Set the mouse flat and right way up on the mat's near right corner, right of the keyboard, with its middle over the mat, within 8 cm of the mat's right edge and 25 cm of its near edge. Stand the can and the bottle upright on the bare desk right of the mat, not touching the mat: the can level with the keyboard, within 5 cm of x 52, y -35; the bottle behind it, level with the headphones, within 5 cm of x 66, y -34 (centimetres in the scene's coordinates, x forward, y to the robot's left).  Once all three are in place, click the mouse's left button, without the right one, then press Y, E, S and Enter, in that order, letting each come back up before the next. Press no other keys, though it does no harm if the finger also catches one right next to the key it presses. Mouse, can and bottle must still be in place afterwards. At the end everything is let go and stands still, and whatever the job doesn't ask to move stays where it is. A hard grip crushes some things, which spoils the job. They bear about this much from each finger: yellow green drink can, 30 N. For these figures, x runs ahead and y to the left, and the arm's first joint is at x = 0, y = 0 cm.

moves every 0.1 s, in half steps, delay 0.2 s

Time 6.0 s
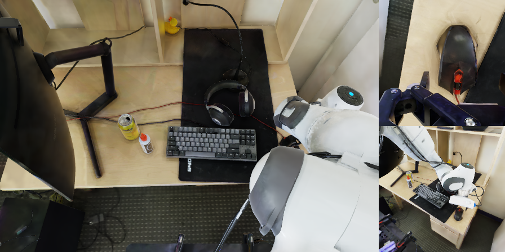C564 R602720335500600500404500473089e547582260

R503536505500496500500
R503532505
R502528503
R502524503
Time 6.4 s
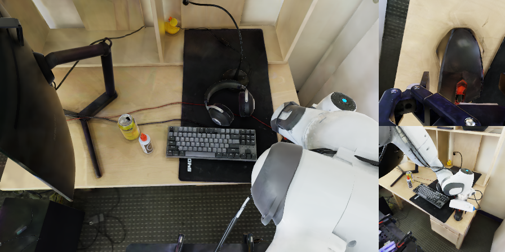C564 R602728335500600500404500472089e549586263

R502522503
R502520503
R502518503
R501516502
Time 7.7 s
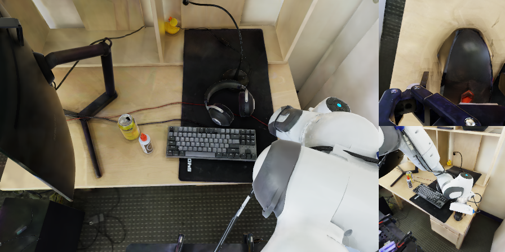C564 R602734336500600500404500471088e550590266

R500500500500500500472
R500500500500500500480
R499500498500500500480
R499500498500500500480
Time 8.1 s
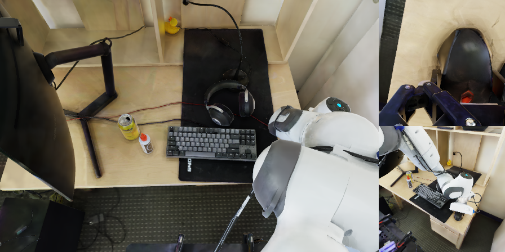C564 R602734336500600500404500471069e550590265

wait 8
R496482498500504500490
R492464496500506500490
R466450487500520500490
R442440477500534500490
R416446464500544500490
R405456455499546498490
R426466457499536498490
R437482459498528497490
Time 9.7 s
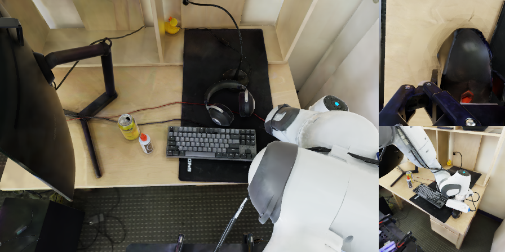C564 R596730335499600501401499485069e547586264

R451490461499524498490
R459496466499520498490
R462496470499518498490
R468492476500516497490
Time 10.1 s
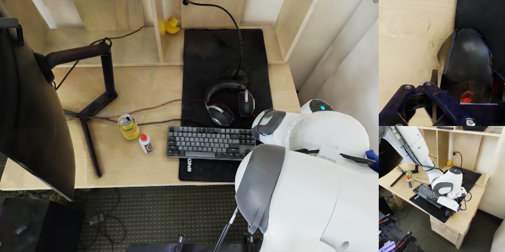C564 R586730331499600500400499497069e542582262

R476492483500512497490
R482494485500508497490
R486496488499508498490
R490498490499506498490
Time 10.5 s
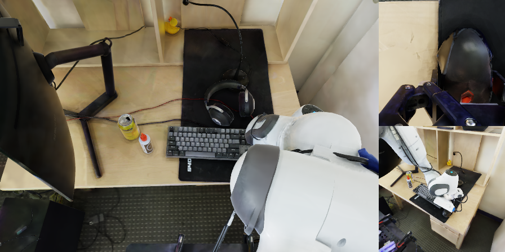C564 R582732329499600500400499502069e541582262

R493500493499506498490
R494504495500506497490
R492502496500506497490
R492502496
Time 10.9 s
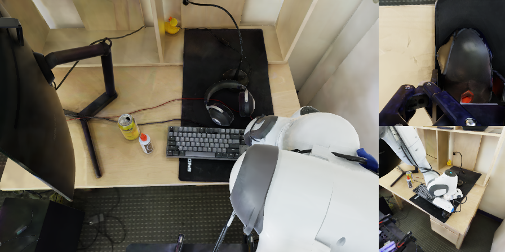C564 R582733328499600500400499502069e540582262

R492502496
R492502496
R492502496
R492502496
R492502496499504498514
R492502496499504498513
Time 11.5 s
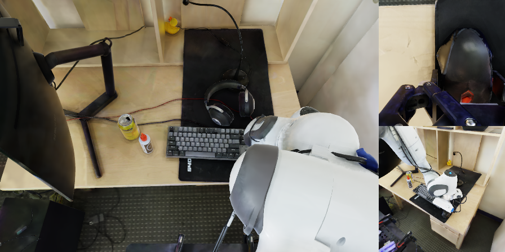C564 R582733328499600500400499502069e540582262

R492502496499504498513
R494502495499506498507
R495500496
hold
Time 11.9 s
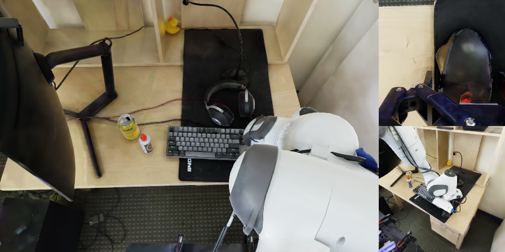C564 R581733328499600500400499503082e540582262

hold
R506496498
R506496498
R503498498
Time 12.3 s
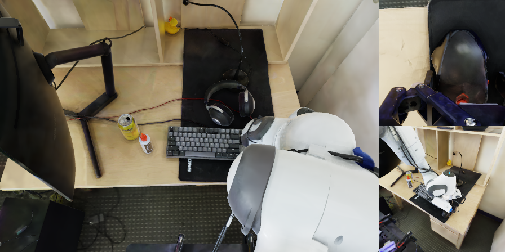C564 R580734328500600500400500505082e540582262

hold
hold
hold
hold
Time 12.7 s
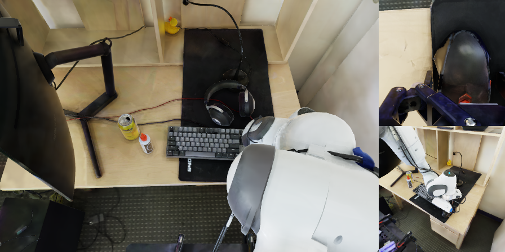C564 R581734328500600500400500505082e539582262

hold
R500464500
R500430500
R480394499500498500507
R456368497498498501507
R421368495497498502506
R392376493497496502500
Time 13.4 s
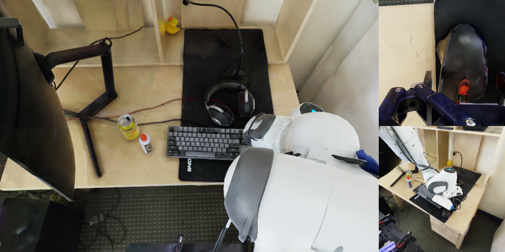C564 R581726330501600501400501505086e537578259

R387402489
R395424486
R408440484497496502500
R444462483
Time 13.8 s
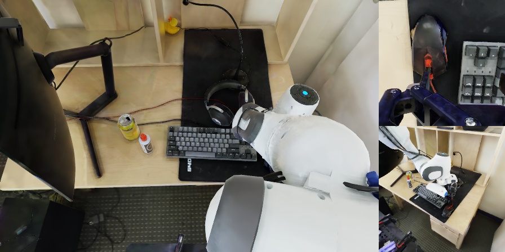C564 R567709332501600501400500504089e531569248

R444464486
R437464491497496500500
R422460494496496498500
R437466493
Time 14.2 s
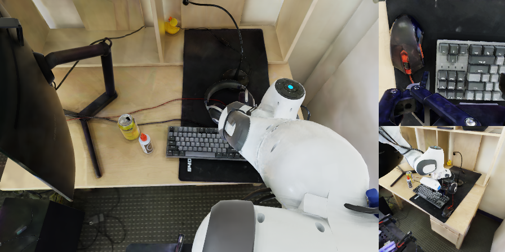C564 R556704332500600501400500503089e527566242

R434466493497496500500
R432466494
R422464496497496500500
R441470495
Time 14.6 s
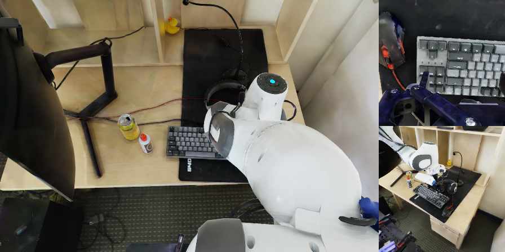C564 R545700333500600501400500501089e525564239

R435472494
R432474494496496498500
R421474495496496498500
R441478495
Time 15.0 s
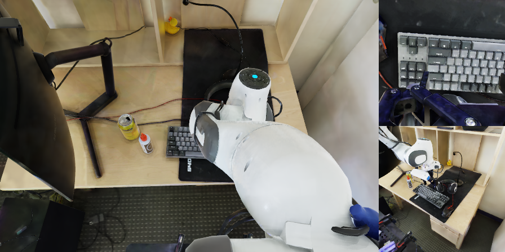C564 R534697334499600501400499500089e523563236

R439478497497496500500
R436478499
R422478501496496498500
R440480501
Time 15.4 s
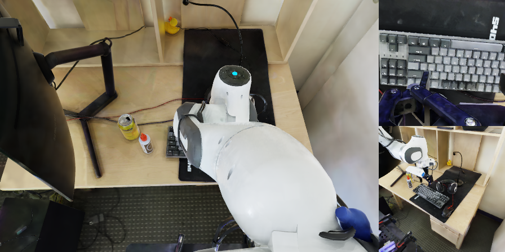C564 R523695334499600501400499498089e521563235

R437482505498496497500
R434482507
R424482510498496497500
R443484509496496498500
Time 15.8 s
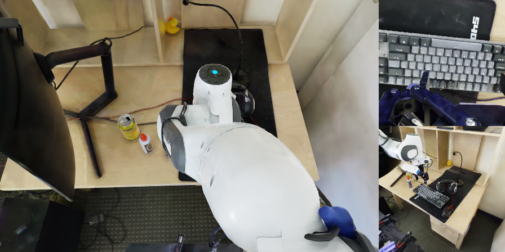C564 R511694334499600501400499497089e519562234

R438488512496496498500
R434492514495496496500
R421496516495496496500
R438498517495496496500
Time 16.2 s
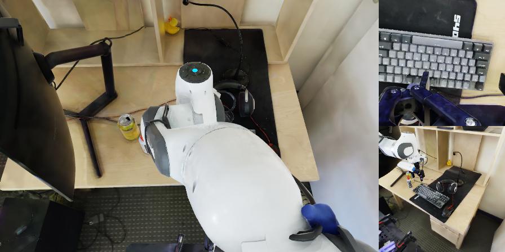C564 R500692334499600502400499495089e517562234

R435502519497496495500
R432504518497496495500
R419506520495496496500
R439506518495498496500
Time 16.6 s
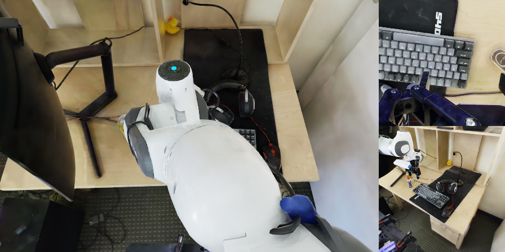C564 R489691335499600502400499494089e515563236

R435506519
R432506521497498495500
R423504523
R436504521
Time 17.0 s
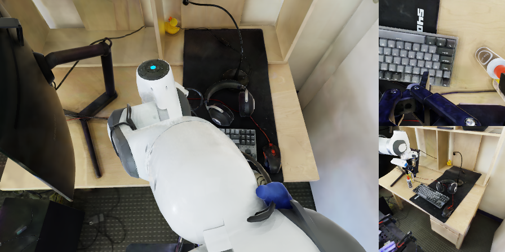C564 R478692336499600502400499493089e512564238

R442506519
R454506518
R459506519
R463504516
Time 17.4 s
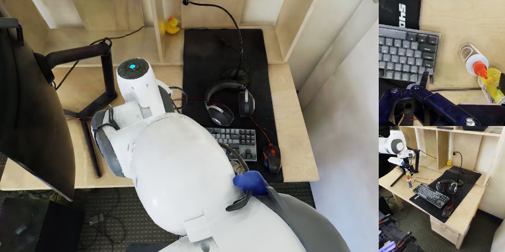C564 R468692337499600502400499492089e509566241

R469504515
R473504514
R478504513
R479502512
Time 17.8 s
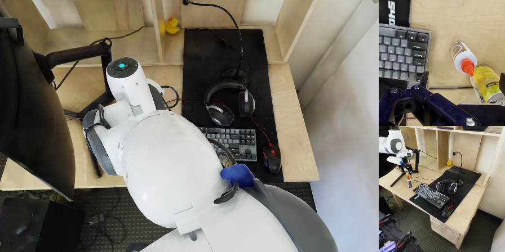C564 R462693338499600502400499492089e507567243

R479502512
R481502511
R485502510
R492504510
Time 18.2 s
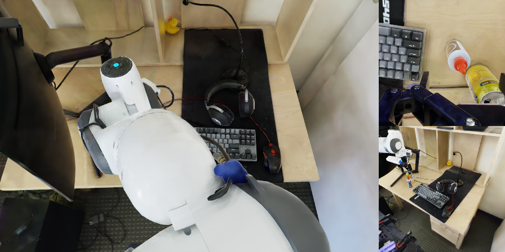C564 R459693338499600502400499492089e506568244

R497504510
R499502508
R499502508
R499502508
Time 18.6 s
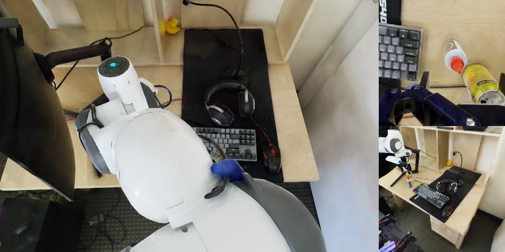C564 R458693339499600502400499492089e505569244

R499502508
R499502508
R501502504
hold
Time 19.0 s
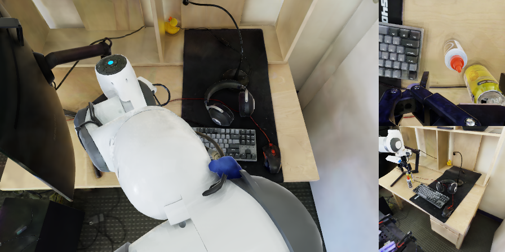C564 R458693339501600500400501492089e505569245

hold
hold
hold
hold
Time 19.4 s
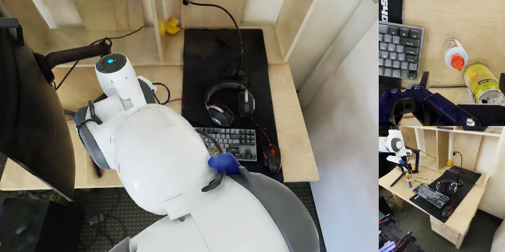C564 R458693340501600500400501492089e505570246

hold
R503528498
R503556498
R503576498
R503570500
R501566502
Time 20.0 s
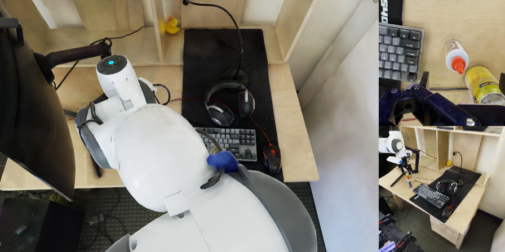C564 R458696339501600499400501492089e504571248

R501554504
R501546504
R500538503
R500534503
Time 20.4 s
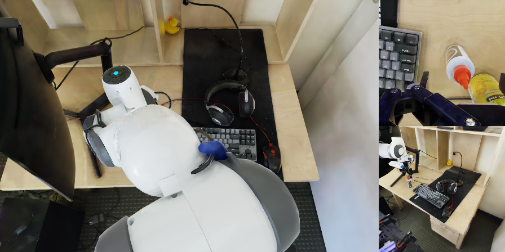C564 R458705339502600498400501492089e503574252

R501530502
R502528503
R502526503
R502524503
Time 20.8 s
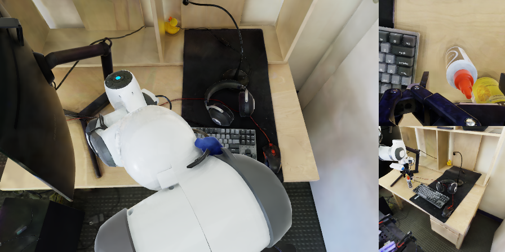C564 R458710339501600498400501492089e502576254

R502522503
R502518503
R502512503
R502508503
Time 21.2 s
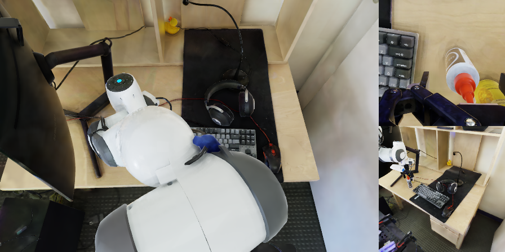C564 R458712339501600498400501492089e501577255

R502506503
R502506503
R502506503
R503506500504500502460
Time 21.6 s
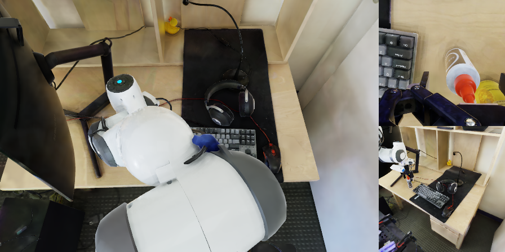C564 R458713339501600498400501492089e501577256

R504504499501500502460
R504502499501500502460
R504500499500498500460
R502498499500498500460
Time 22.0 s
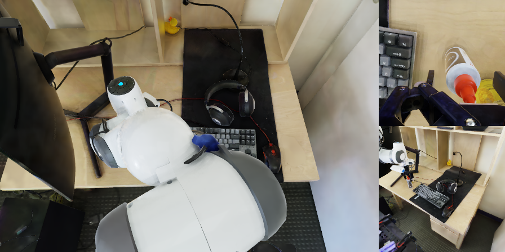C564 R458714340500600500400500492072e501577256

R500498500500498500464
R500498500500498500474
R500498500500498500480
R500498500500498500481
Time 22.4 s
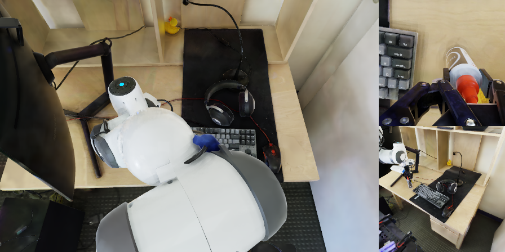C564 R458714340500600500400500492042e501577256

R500498500500498500481
hold
hold
hold
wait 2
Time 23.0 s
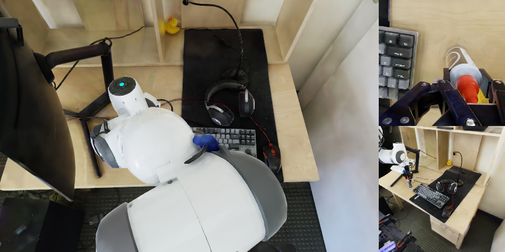C564 R458714340500600500400500491041e502577255

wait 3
R500468500
R502438499
R518396502
R534362500
R564352504
R588358507
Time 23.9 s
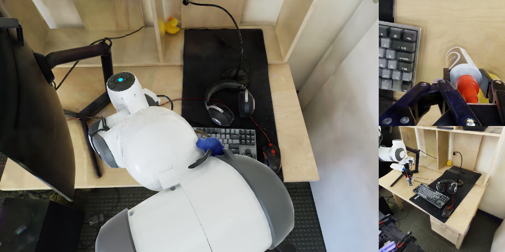C564 R459707341501600501400501491041e503574252

R598392507
R597426505495504503490
R589450501495504503490
R563472495494502502490
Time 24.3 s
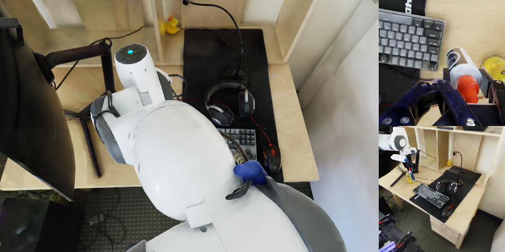C564 R472687345501600502400501491041e509567244

R561478496494502502490
R565478498495502503490
R576476503
R563478499
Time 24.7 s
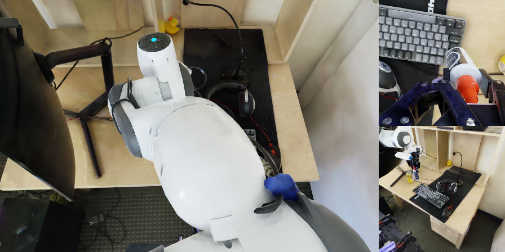C564 R484682347501600502400502492041e513565241

R566480500
R569482500
R577484505495502503490
R563486502
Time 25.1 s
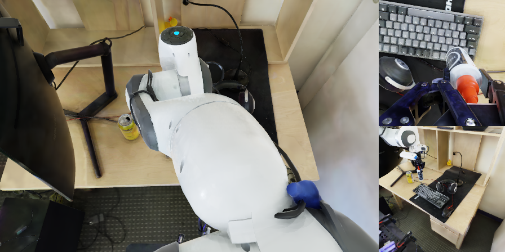C564 R496680349501600502400501493041e516565240

R565488506
R567490509
R575490513497502502490
R560490512
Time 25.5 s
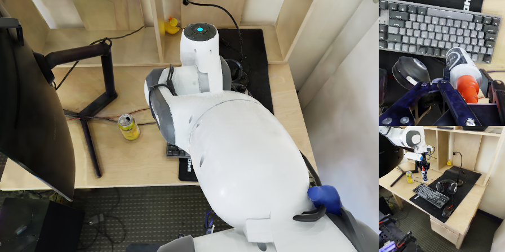C564 R508680350501600501400502494041e518565240

R563490517
R565490520496502505490
R575492523496502505490
R562496522495502503490
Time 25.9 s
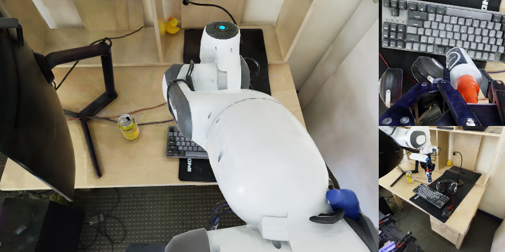C564 R520679351502600502400502494041e520565240

R564500526495502503490
R567502529495502503490
R575504533495502503490
R562504529495502503490
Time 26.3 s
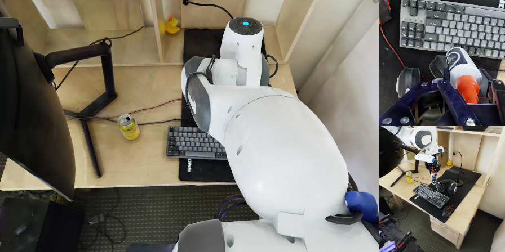C564 R532678353502600502400502495041e523565241

R565504530496502505490
R569502532496502505490
R577502534496502505490
R562502529496502505490
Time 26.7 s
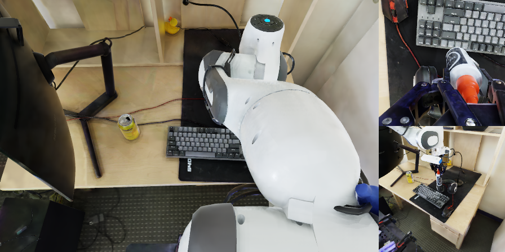C564 R543678355502600502400502496041e525567244

R565502533496502505490
R567504533495502503490
R579504535
R564504531
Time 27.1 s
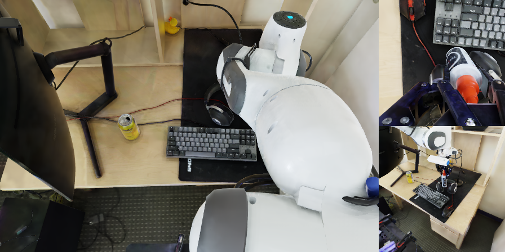C564 R555678357502600502400502497041e528569247

R567506533496502505490
R570506534496502505490
R580504537496502505490
R565504533496502505490
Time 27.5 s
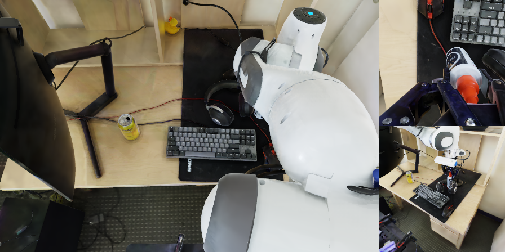C564 R567678360502600501400502498041e531571251

R567508533499502506490
R570510536
R580512537497502507490
R565510533496500505490
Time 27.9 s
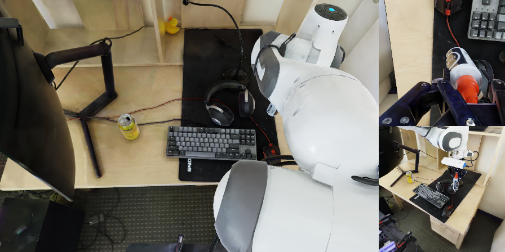C564 R578678362502600501400502499041e535575255

R566520534
R567530536
R575538537499502506490
R560534533499502506490
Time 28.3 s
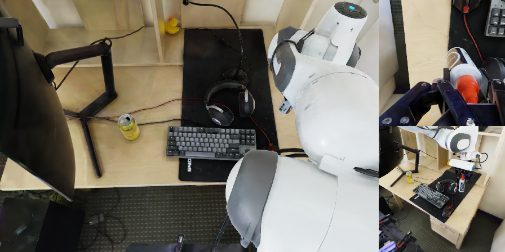C564 R590679364502600501400502500041e539579259

R556548531497502507490
R552562532497500507490
R553574534497500507490
R541564530
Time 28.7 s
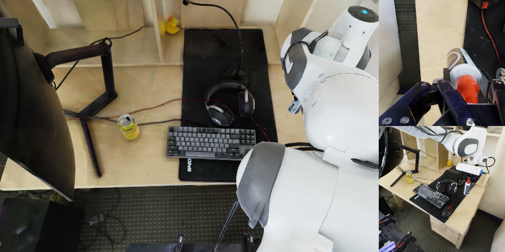C564 R600684366502600501400502500041e544585264

R531574527
R520582525
R514586527
R511578526
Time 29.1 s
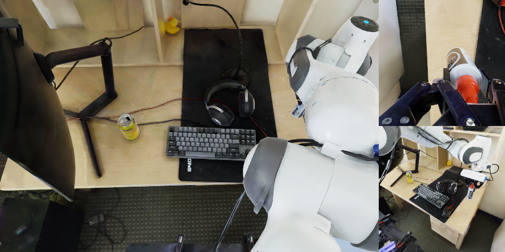C564 R607693368502600499400502500041e548593269

R507570527505500504490
R504560527505500504490
R500552524506500505490
R499544523505500507490
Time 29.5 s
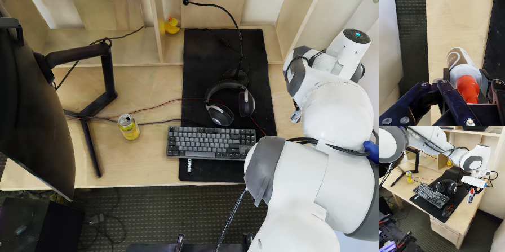C564 R609704368502600498400502500041e550598272

R498538521505500507490
R498534521505500507490
R498532521506500505490
R497530520506502505490
